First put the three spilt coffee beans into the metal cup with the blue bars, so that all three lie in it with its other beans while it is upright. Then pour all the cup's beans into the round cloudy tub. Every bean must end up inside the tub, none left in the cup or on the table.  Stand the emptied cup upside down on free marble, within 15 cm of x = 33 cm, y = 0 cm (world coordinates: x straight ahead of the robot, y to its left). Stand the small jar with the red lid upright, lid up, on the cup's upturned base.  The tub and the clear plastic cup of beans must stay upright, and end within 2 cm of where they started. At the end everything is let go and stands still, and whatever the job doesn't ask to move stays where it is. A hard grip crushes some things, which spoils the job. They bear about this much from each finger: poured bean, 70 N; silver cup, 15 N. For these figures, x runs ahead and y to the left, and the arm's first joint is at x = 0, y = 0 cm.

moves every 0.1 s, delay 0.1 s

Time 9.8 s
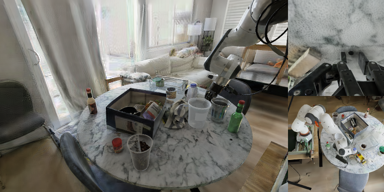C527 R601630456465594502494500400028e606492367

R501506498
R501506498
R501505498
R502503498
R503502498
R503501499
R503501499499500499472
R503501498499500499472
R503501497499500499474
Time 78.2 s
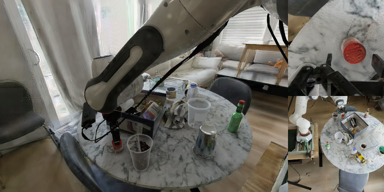C527 R467615365500600500471500596070e557491311

hold
hold
hold
hold
R502500499
R502500499
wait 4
R500502502
R499505503
R498514505
R496524507
R496530506
R494534506
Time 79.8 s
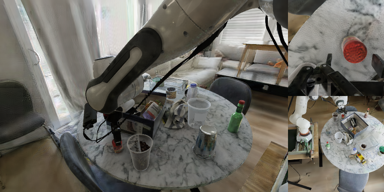C527 R468617366501600499472501596070e556492312

R492529505
R491523505
R491515504
R491509504
R491506504502500502460
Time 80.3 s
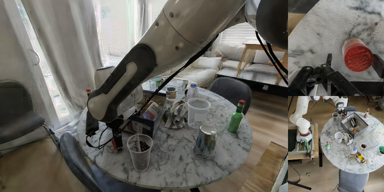C527 R469624366502600498472502596070e553496313

R492505504502500502460
R492505504501500502460
R494506503501500502460
R496505502501500501460
R498505502501500501460
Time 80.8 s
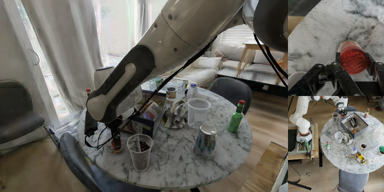C527 R467624367500600499472501596045e553497313

R500505501501500500460
R501505500500500500460
R502505500
R502505500
R503498501
R504492502
R511475506499500498490
R517457510499501497490
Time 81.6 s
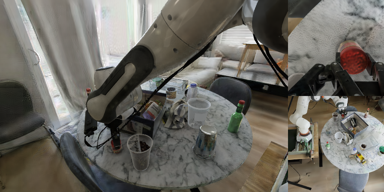C527 R466624368500600500472500596045e553496313

R533437513499500497490
R548421514499500496490
R567417507499499496490
R582419498499499496490
R594432486498499497490
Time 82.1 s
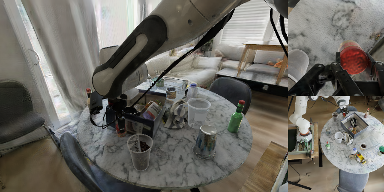C527 R474606376501600501473499596045e562487315

R600443477498499498490
R607457470497500499490
R610467466497500500490
R612476464496500501490
R611483462496500503490
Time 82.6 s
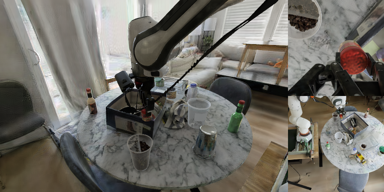C527 R505588377504600503472498596045e592469316

R610488462496500504490
R609491463497500505490
R602494464497500505490e636517488
R595496465497500505490e625526476
R579501469498500504490
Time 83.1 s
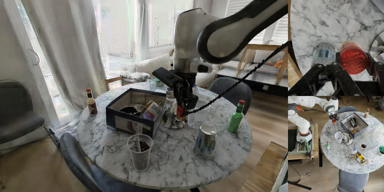C527 R541585370503600501472500596045e631466319

R567506473
R548509478
R534511481
R521509485
R514507488
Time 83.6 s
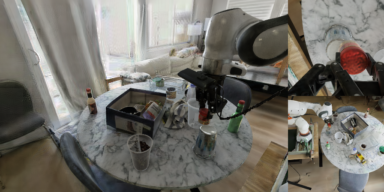C527 R559586365500600499473501596045e654471311

R510505491
R509504493
R509503494
R508502494
R507501495
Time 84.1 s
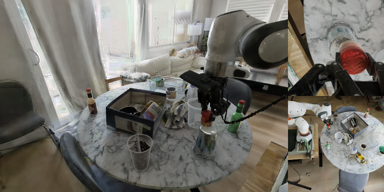C527 R561588364500600500471500596045e656473310

R504500497
R502500499
hold
hold
hold
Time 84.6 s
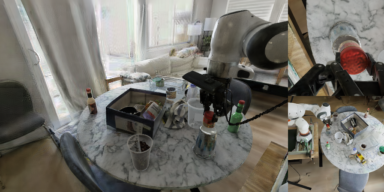C527 R562588363499600499471501596045e659474310

hold
hold
R501505500
R502510500
R503514500
R502517500
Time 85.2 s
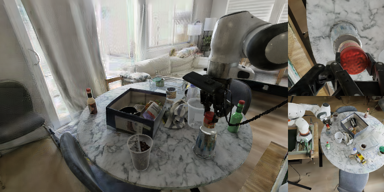C527 R563589362500600499471501596045e659474310

R499514501
R497511502
R496508503
R496507503
R496507503
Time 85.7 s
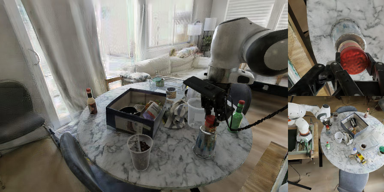C527 R564592362502600499471502596045e657473311

R496507502
R496506502
R496504502
R496503503501500502526
R495502503501500502526
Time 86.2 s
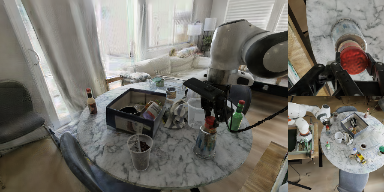C527 R564593362501600499471502596045e656473311

R497502502501500501526
R498502501501500501519e501501503
R500501501501500500511e502501503
hold
R499499498
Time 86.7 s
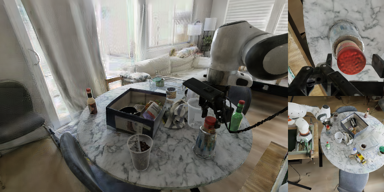C527 R563594363500600500471500596070e655472311

R498499498
R498499498
R498499498
R499499499
hold
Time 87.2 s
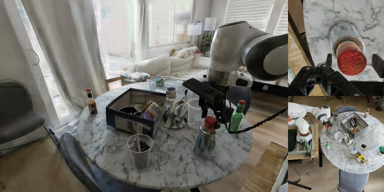C527 R563594363500600500471500596070e655472312

hold
hold
hold
hold
hold
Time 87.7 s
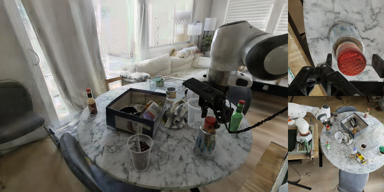C527 R563594363500600500471500596070e656473312

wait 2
R501494499
R501488499
R501471499
R500455500
R499447500
R498446498
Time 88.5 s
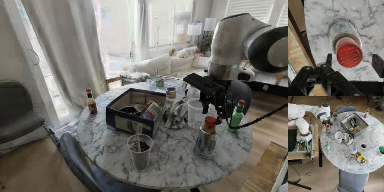C527 R564587363501600501471499596070e660475311

R498457495
R498468493497501501500
R497481493497500500500
R497490493497500500500
R497494493497500499500
